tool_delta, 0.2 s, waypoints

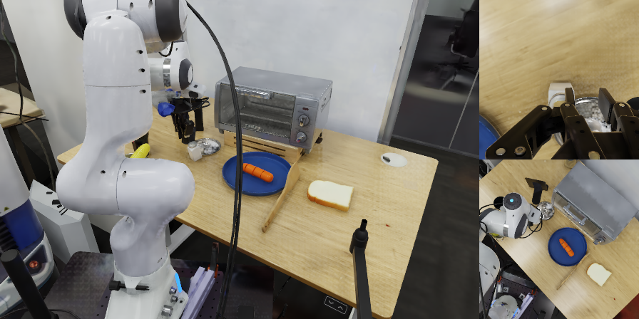R -202 646 1102, -1 100 1, -56 -1 83, 33. Camera 736, 0 56 83, 100 0 0

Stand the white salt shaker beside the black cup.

R497488487501489499523
